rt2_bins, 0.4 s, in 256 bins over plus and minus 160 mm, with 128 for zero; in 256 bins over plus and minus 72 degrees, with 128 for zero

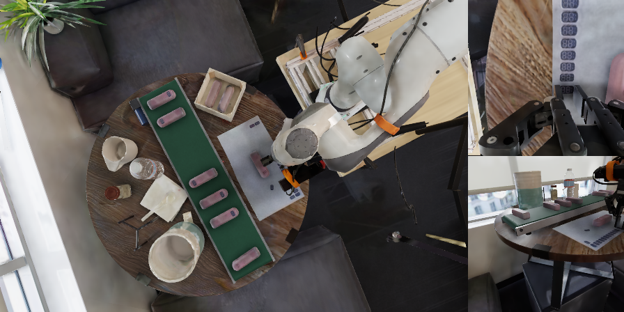R 348 93 17, 0 0 -100, 100 3 0, 16. Camera 510 96 963, -3 -7 -100, -89 45 0

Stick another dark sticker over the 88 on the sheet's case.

0 157 140 145 128 128 128 255
